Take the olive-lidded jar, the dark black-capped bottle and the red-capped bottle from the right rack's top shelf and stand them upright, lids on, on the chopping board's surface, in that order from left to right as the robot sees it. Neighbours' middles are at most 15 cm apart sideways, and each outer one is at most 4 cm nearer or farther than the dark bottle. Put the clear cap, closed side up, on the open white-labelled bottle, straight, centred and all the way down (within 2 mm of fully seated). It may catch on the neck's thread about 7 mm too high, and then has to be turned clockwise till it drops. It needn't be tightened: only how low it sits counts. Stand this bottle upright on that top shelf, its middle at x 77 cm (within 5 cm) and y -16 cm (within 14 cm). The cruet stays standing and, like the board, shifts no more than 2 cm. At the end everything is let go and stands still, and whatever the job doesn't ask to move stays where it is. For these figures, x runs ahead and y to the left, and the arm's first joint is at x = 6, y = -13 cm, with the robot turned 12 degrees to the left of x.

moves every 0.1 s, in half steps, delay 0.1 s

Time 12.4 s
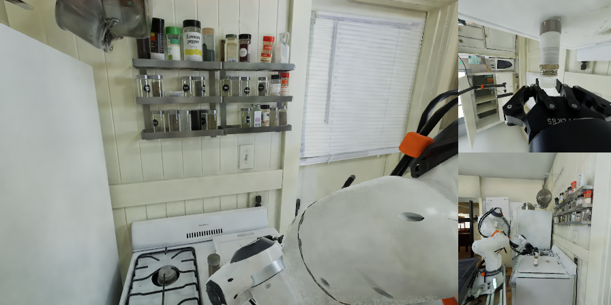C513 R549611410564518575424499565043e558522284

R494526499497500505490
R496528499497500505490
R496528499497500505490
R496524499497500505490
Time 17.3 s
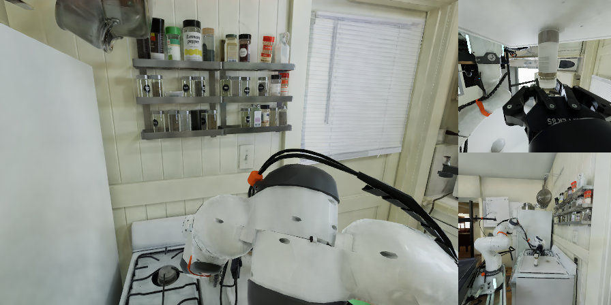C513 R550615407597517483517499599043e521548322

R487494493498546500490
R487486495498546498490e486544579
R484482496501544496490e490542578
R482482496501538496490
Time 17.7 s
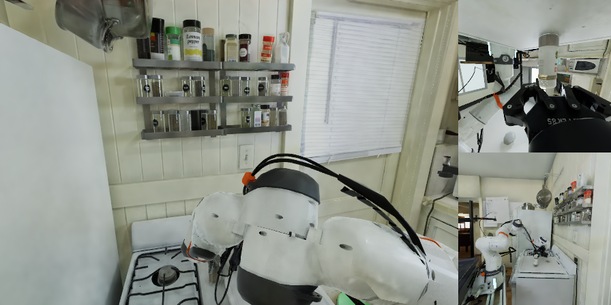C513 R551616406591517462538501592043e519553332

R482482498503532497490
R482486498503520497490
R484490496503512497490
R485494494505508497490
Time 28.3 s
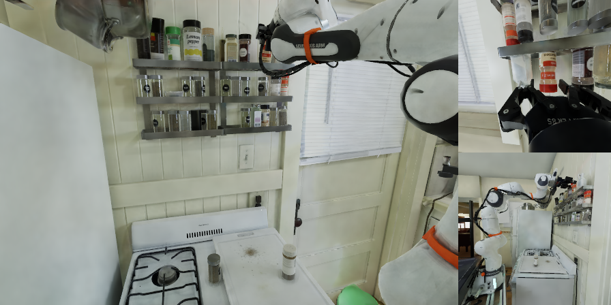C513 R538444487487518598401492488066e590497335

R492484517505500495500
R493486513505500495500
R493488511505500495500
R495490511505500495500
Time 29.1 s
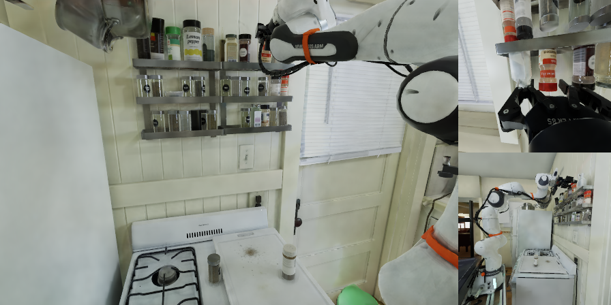C513 R538443487487517598401493488063e590497336

R496494509502500498460
R496494507502500498460
R496496507502500498460
R497496503502500500460
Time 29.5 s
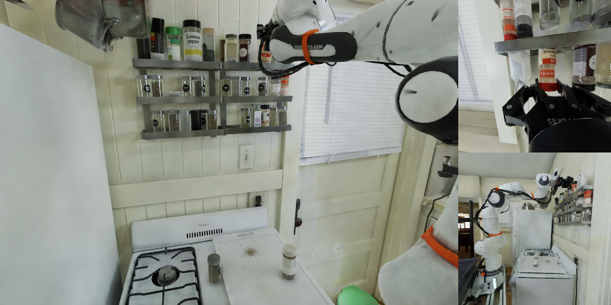C513 R537443488487516598401494488044e590497337

R500498502502500500460
hold
hold
hold
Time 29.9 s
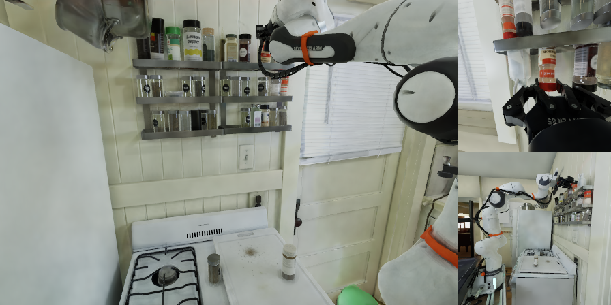C513 R537443489487515598401495487044e590498338

hold
R501482496
R501466496
R500452498
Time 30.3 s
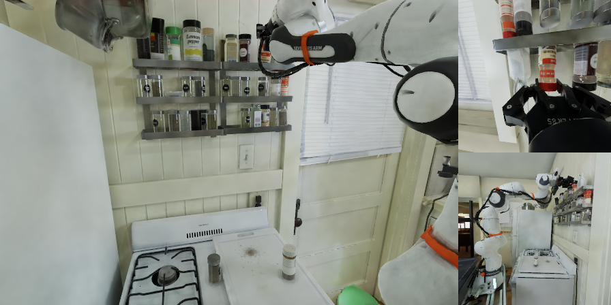C513 R537441488486514598401494487044e590498338

R502448502
R501464506
R498482508
R498496508495498497490
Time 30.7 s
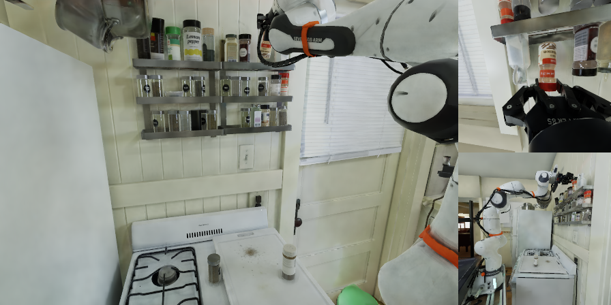C513 R538434488487513598401492488044e589498341

R498504508495498495490
R497506503495498495490
R498508502495498495490
R496506499495498497490
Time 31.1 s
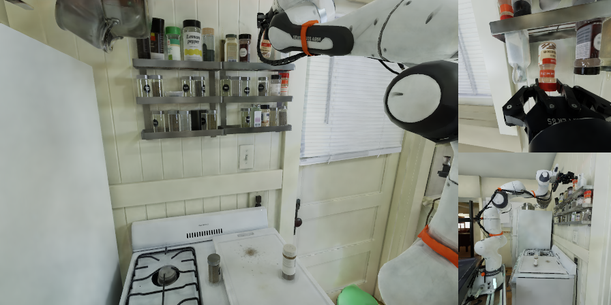C513 R538434489487514598401494488044e589498343

R497504497
R497502497
hold
hold
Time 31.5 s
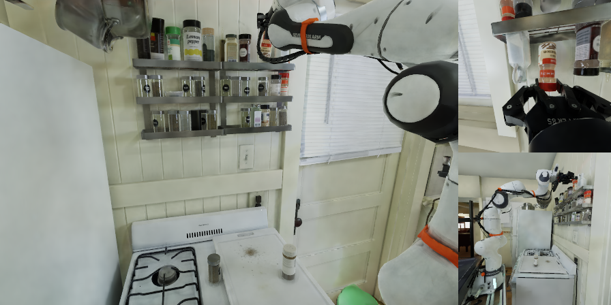C513 R538434488487516598401494487044e589498343

hold
hold
hold
hold
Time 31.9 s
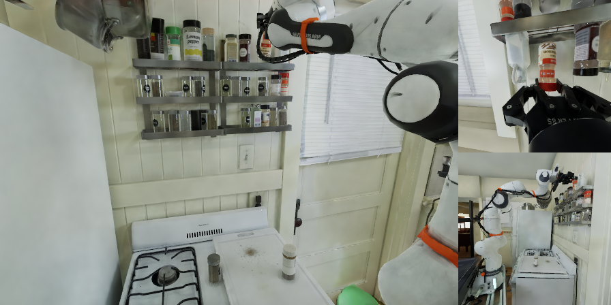C513 R537434488486516598401494487044e589498343

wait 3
R507496477
R512490456
R519490426500506500490
R524498403498512500490
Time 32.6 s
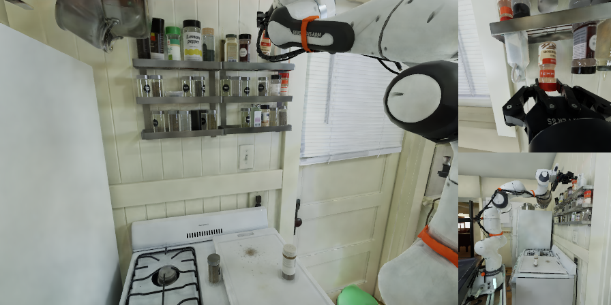C513 R537432486485515598401493486044e589498340

R529508390496516499490
R532524384494520501490
R536534385494524501490
R540542388496526501490
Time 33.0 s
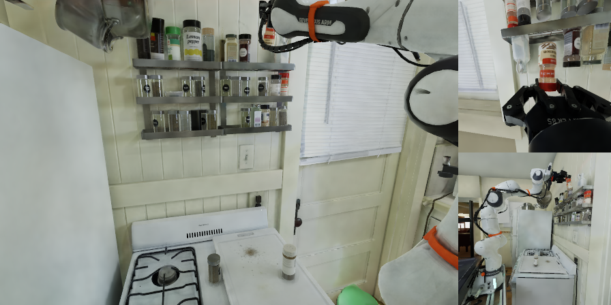C513 R539430471490517598401493491044e589497329

R534540413498524502490
R529560427498526502490
R525578436498530500490
R522592439498534500490
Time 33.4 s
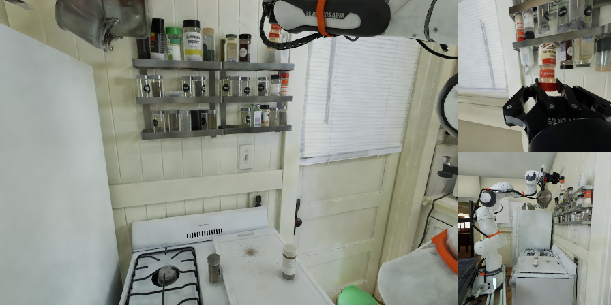C513 R541435459498520598400492499044e589498316

R522578450500530498490e486520419
R520582455502530498490e483522422
R519588461502532498490
R515600462502534500490
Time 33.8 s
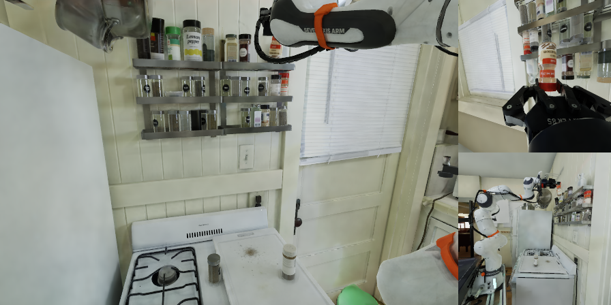C513 R541446453509523597401492511044e587500307

R513584468502528498490
R515584469502530498490
R518586467504532499490
R518594465504534499490
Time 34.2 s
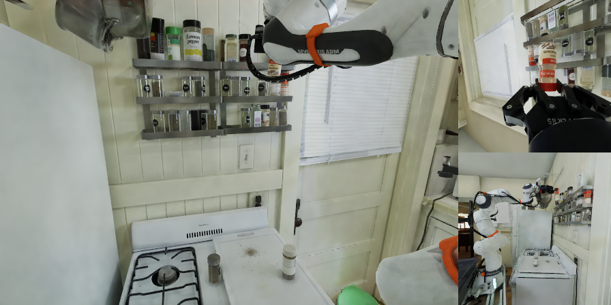C513 R540459450519526595403492522044e584503301

R517576471505528497490
R517578469505528497490
R517580469507530497490
R516588467507534497490
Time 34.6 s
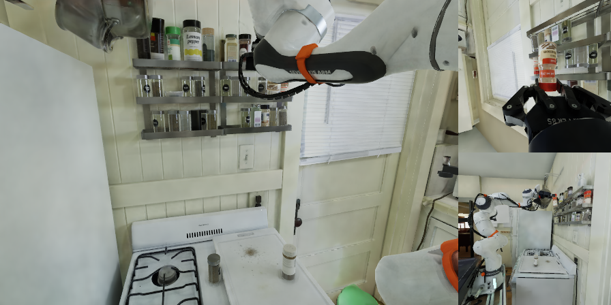C513 R539471446529529591406491532044e581505296

R516572473507530495490
R516574473507528495490
R518576473507530495490
R518584473507532495490
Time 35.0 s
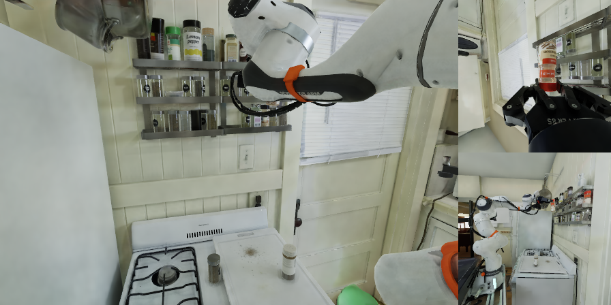C513 R539483442538531587410492543044e577508292

R517568479508528494490
R517570479508526494490
R517574479507528495490
R517584479507530495490
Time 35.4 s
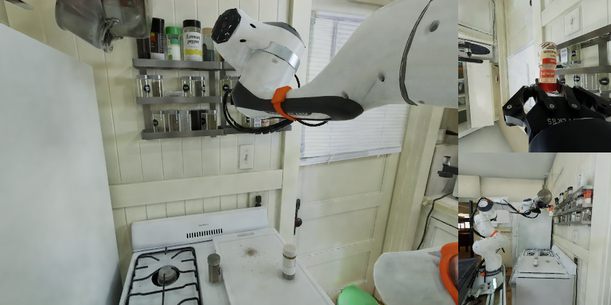C513 R538495438548533582415493552044e573510290

R516568483509526496490
R516570485509524496490
R516574485507526495490
R514586483505528497490
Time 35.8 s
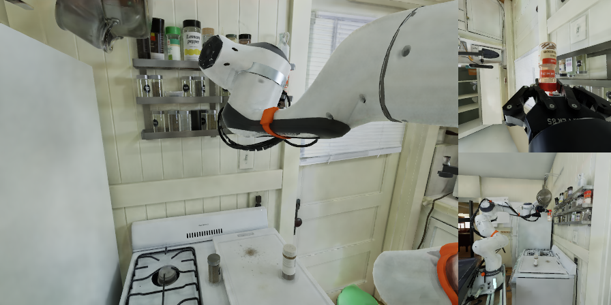C513 R538507436556533576421494560044e570512289

R513572487507524497490
R513574489507522497490
R515578489507522497490
R515588489504524499490
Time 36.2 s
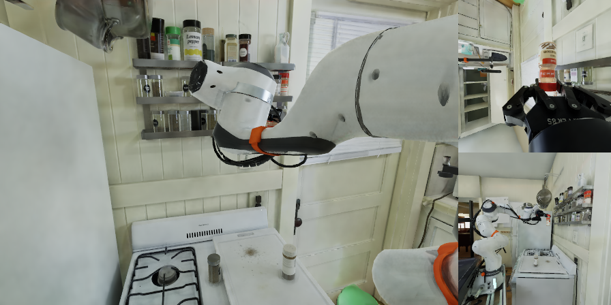C513 R537519433562534570426495567044e566513290

R514572493505522497490
R515574495507522497490
R515578497507522497490
R515590497504522499490
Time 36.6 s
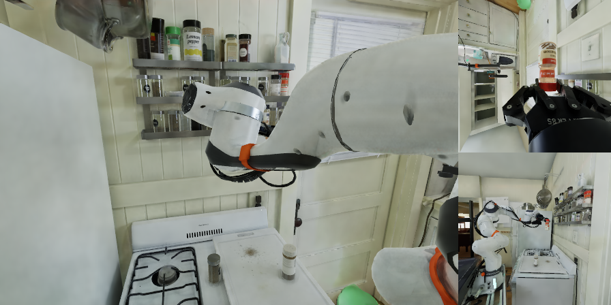C513 R537531431568536564432496573044e563514291

R514574501504518499490
R514576503504518499490
R515580507504518499490
R512592509504518499490
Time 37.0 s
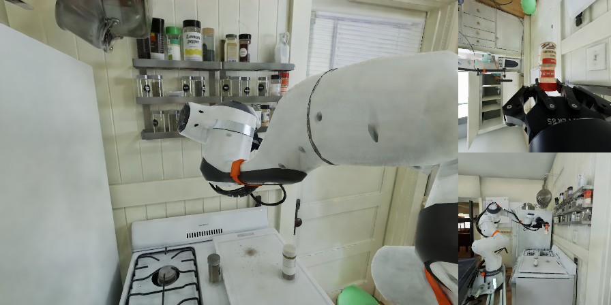C513 R536542430572537559437497578044e558516293

R514578509504516499490
R513582513502514498490
R513586515502514498490
R512596517502514500490
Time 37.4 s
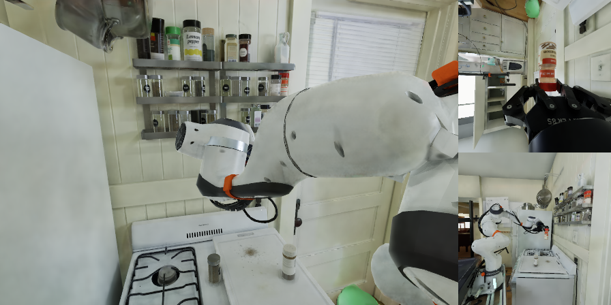C513 R536554431575538555441498581044e554517295

R512580517502512500490
R514582518502512500490
R512588519502512500490
R512600521502512502490
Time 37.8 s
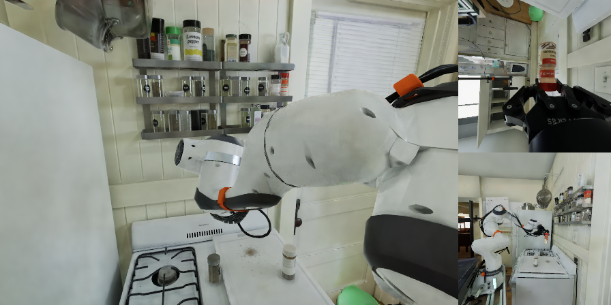C513 R536566431577539550446500584044e550519298

R512584521502510500490
R513584525504508501490
R514588528504508501490
R516598528504508501490
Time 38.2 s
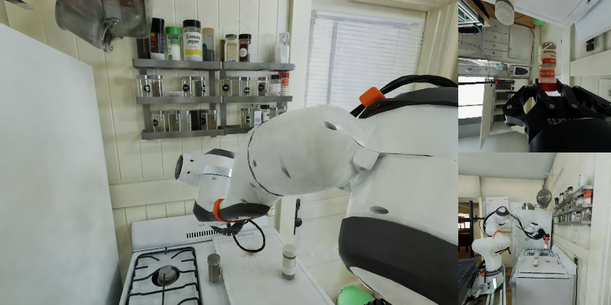C513 R536578432579540546449502586044e545521302

R517582526504508501490
R523584526506506499490
R527586527508504500490
R531598527509504498490
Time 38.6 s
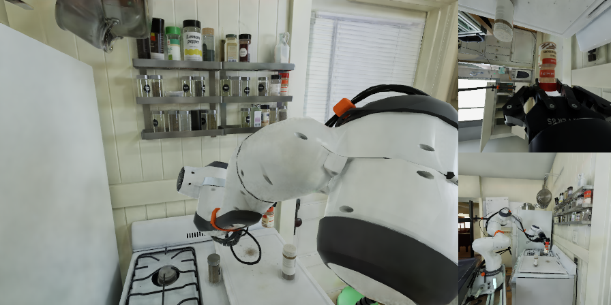C513 R537590434580543543451502587044e541523306

R529582525509504496490
R533582526509504496490
R535582528509502496490
R535582528509502496490
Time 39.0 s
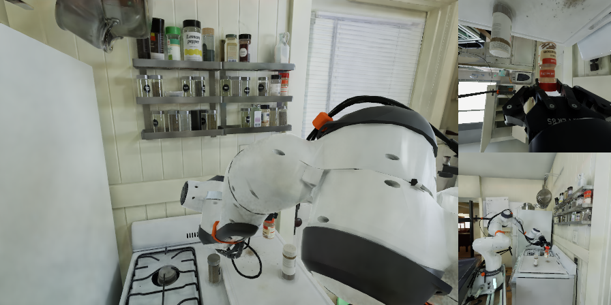C513 R539602435580543542452502588044e537526308

R533568526509502496490
R532560524509502496490
R530552521509500496490
R528548521509500498490
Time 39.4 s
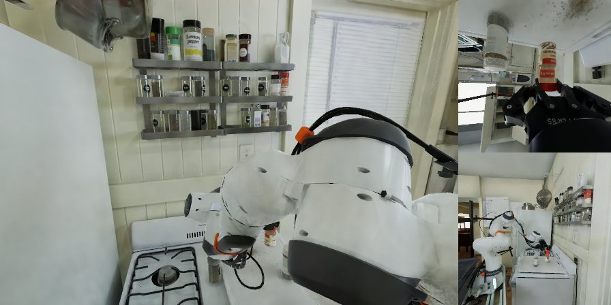C513 R541610436580542542452502588044e534530310

R527544518507502497490
R525534518507502497490
R523530517507502497490e477532503
R521530517507502497490
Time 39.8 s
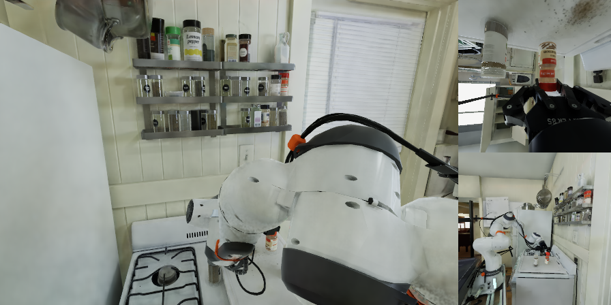C513 R542614437580542542452502588044e532532310

R519532517507500497490
R519528517507500497490
R521528517507500497490
R521530515507502497490
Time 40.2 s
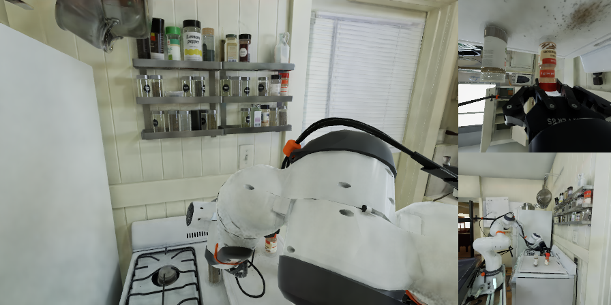C513 R541616437580542543452502588044e531533310

R523526516507502497490
R523522517507502497490
R521518517507502497490
R521516517507502497490
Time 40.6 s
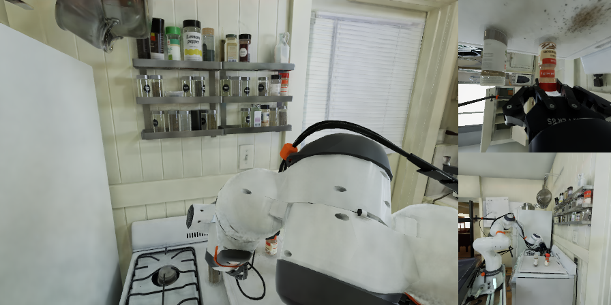C513 R542618437580542542452502588044e530534310

R519516517506500499490
R519516517506500499490
R518514512507500497490
R515508507
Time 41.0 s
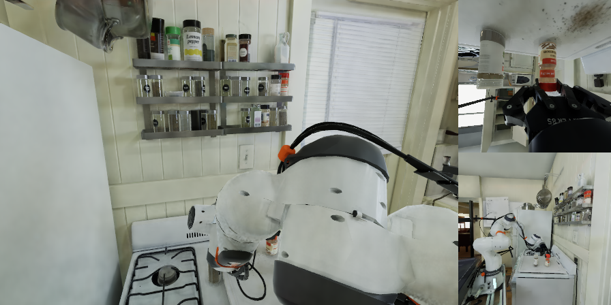C513 R543619438580541543453501588044e530535311

R507502504
hold
hold
hold
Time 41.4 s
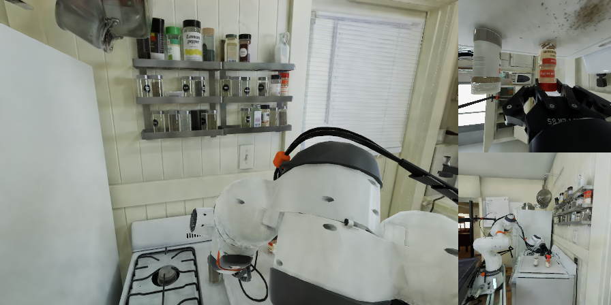C513 R544619439581539543453500588044e529537311

hold
R498502498500500502521
R498502498500500502521
R498502498500500502521
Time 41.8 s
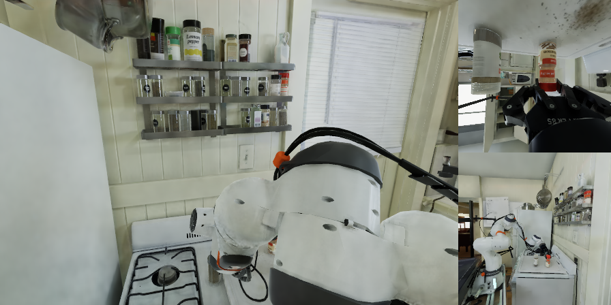C513 R544620439581539544453500588051e529537311

R500500498498500500515
R500496498498500500506
R500494498
R500494498
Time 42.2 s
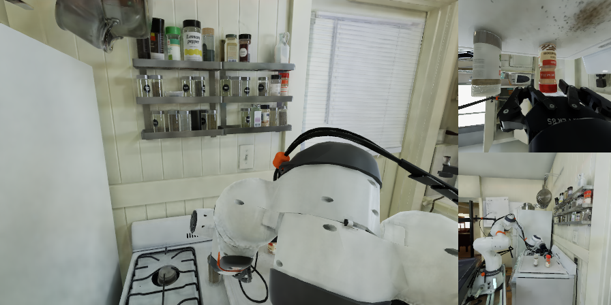C513 R544620439581539544452499588066e529537311

R500494498
R500494498
R500494498
R500496498
R500496498
R490476491
R480456487
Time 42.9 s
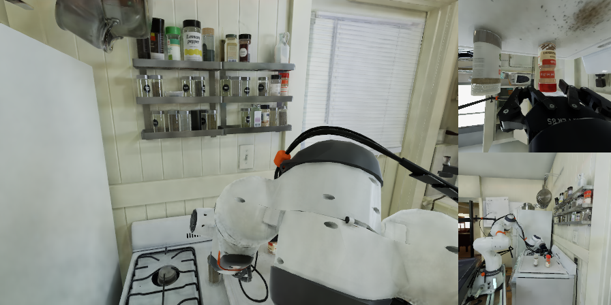C513 R544619439581540544452499588066e530536310

R466428480
R452410475496498501500
R450390485488488506500
R452380493481478510500
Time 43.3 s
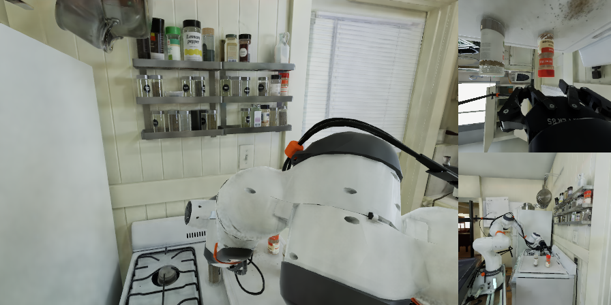C513 R538607437580540546450500587066e534531307

R460372503474470515500e590408484
R466372507467466517500e604400493
R469378511463462520500
R466382515463458520500
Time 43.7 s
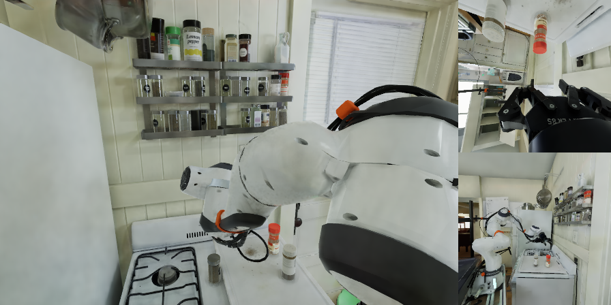C513 R533585438570550552438506578066e547519304

R461384518464456523500
R455382518466454523500
R450370521470450522500
R448358523475448519500
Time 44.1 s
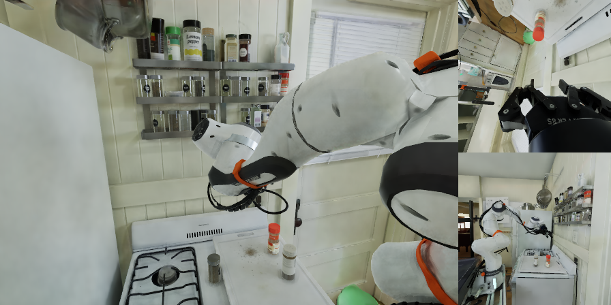C513 R531566441553565554422512561066e562508306

R450348523481446518500
R450340523487446520500
R454334522496446520500
R458328521504444519500
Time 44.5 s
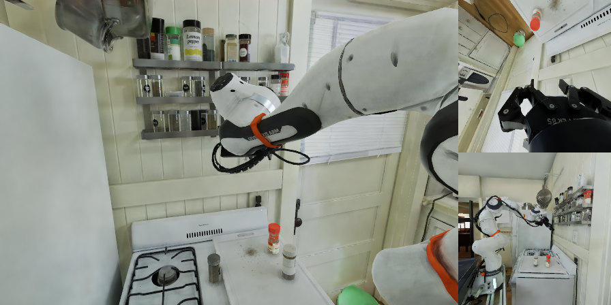C513 R528546447533574559408511538066e574503308

R463328518510444519500
R467328517516444518500
R474330515523446517500
R479332512527448516500
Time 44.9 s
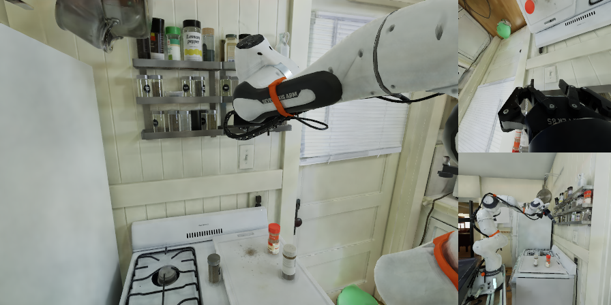C513 R526525453511573567401503512066e581501308

R486334509531450515500
R488334506535452516500
R493336503537454517500
R498336500539456517500
